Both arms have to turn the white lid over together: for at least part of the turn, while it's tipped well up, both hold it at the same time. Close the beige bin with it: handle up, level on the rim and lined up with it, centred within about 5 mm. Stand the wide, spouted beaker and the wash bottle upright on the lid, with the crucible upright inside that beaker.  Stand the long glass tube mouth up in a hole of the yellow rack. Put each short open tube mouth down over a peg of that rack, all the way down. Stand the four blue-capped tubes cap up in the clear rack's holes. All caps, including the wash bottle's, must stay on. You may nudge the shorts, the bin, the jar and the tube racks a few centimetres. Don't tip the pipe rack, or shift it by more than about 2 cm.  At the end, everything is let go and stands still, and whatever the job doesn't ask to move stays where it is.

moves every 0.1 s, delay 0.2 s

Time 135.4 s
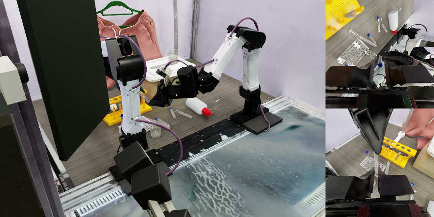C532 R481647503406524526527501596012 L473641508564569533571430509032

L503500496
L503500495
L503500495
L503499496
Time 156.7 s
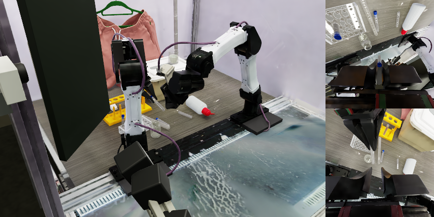C532 R502643493441561553553480582028 L485643498546588514571454553012

R519527522480499488500 L471511500516511525490
R517529520479497488500 L471515500514511525490
R510519508483496492500 L476514500510508520490
R509518507483496493500 L477513502510507520490
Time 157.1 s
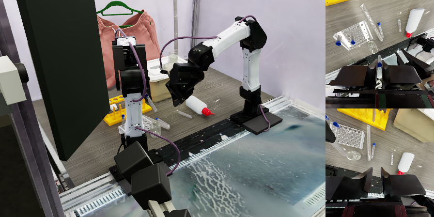C532 R510650506454575547557484581026 L480642498531592526584461537012

R509518508483496494500 L477514503511507520490
R509517506485497494500 L480513502510506517490
R511518513485498493500 L479514502511506518490
R509519512484498494500 L479515503512506520490
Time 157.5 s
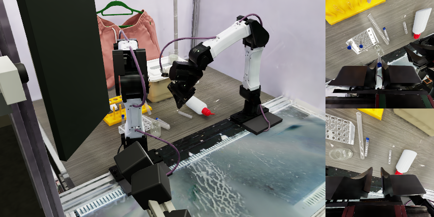C532 R514657514461584539557488582026 L476644498519592533592471528012

R509517507485497495500 L481515503510505518490
R509517509485498495500 L482515501510505518490
R506514506485498496500 L482515502510505517490
R506514506486497496500 L483517500509505516490
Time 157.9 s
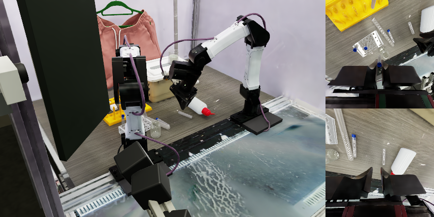C532 R518663522470590533559490580026 L473647497511591540596480520012

R504510502488497497500 L485513501507503513490
R502508500489497498500 L485511503507502512490
R501507497490497499500 L487511503506502511490
R502508499490498498500 L488513501505502511490
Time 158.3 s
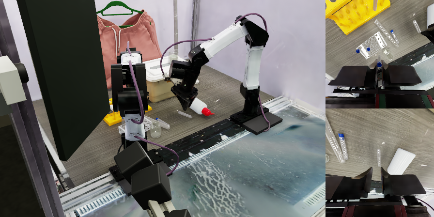C532 R521668527476594526560493580026 L472650495504588547598488513012

R502508500491499498500 L489512500505502510490
R501508499491499498500 L488511501504501509490
R501509497491498498500 L488510501504501509490
R502510497492498498500 L489510501504501509490
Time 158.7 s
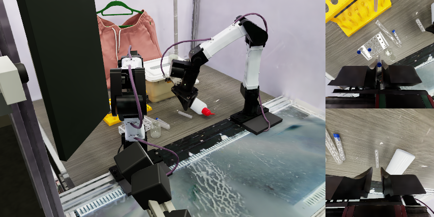C532 R522669529478595523561495579026 L471652494502587549599492510012

R502511497492498497500 L489510501504501509490
R502510496493498498500 L490509501503500508490
R500508494493498498500 L490507502503499507490
R500506492494498499500 L490506503502499506490
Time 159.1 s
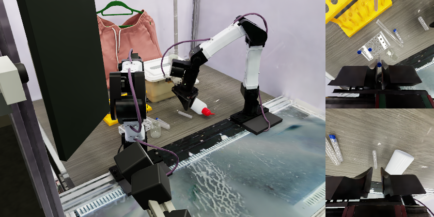C532 R523671531479596520562497579026 L471654494500586551600495508012

R498504492494498499500 L490506503502499506490
R498504492494498499500 L490506503502499505490
R499504492494498499500 L490506502502499505490
R498503493495498500500 L492505502501499505490
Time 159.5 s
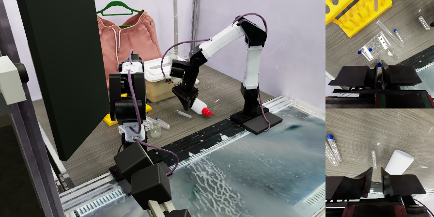C532 R523672531480596519561497579026 L470654494499586551600496508012

R498501495497499500500 L494502502501499503490
R498500497 L496499502
L498500501
hold
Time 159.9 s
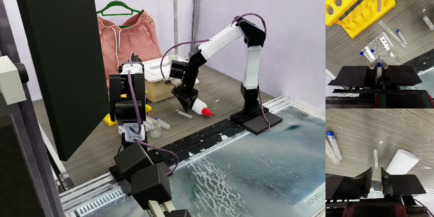C532 R523673529481597515560500580026 L469655494496585552600500508012

R498498501
R498498501
R498498501
R498498501
R498498501
R499498501
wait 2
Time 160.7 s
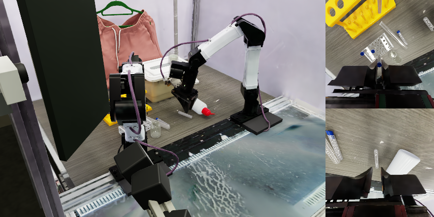C532 R523673529481597514560500580026 L468655495495585553600501508012

hold
R498505501500500501500 L500504500
R495510501500500503500 L499506501500500500490
R496515500500500502500 L499507501
R500520500 L500505502
R505520500500500498500 L500503504
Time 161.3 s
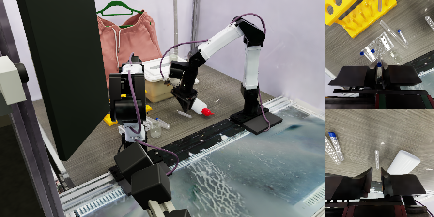C532 R522673529479597514560501580026 L468657494495586552600501508012

R507517500 L500502505
R505512500 L500502505
R505510500 L500502505
R506510500 L501503504
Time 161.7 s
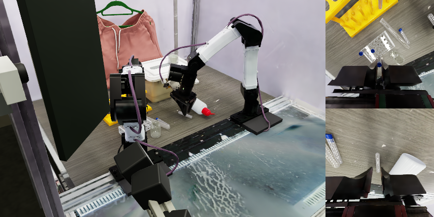C532 R521677529479597514560501580026 L468658494495585552600501508012

R507511500 L501503504
R507512500 L500507504
R507511500 L500509505503500500490
R507511500 L500509505
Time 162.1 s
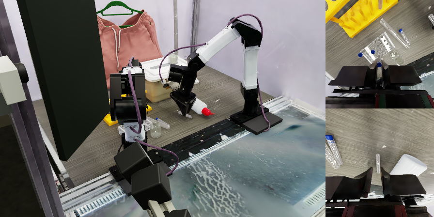C532 R521677529479597514560502580026 L468660494495585552600501508012

R507510500 L501507505
R508510500 L500504505503500500490
R508510500 L500504504
R509509500 L500505503501500500490
